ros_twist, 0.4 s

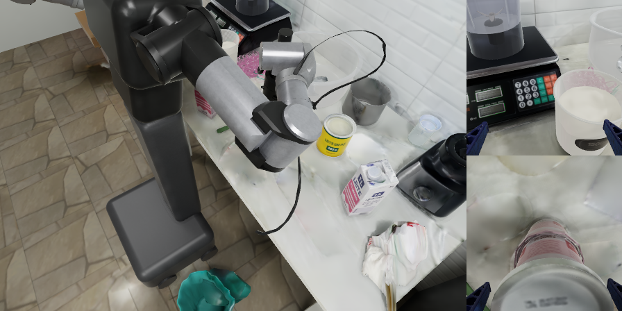R 218 -274 121, 3 -1 -100, -50 -87 -1, 103. L 243 315 215, 94 -25 -25, -26 -97 1, 103. Camera -211 -710 858, 31 47 -82, 83 -55 0

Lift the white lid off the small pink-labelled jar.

right_twist: {linear: {x: -0.002, y: 0.002, z: -0.001}, angular: {x: -0.01, y: 0.01, z: 0.00}}
right_gripper: {position: 0.045}
left_twist: {linear: {x: 0.000, y: 0.000, z: 0.000}, angular: {x: 0.00, y: 0.00, z: 0.00}}
left_gripper: {position: 0.103}
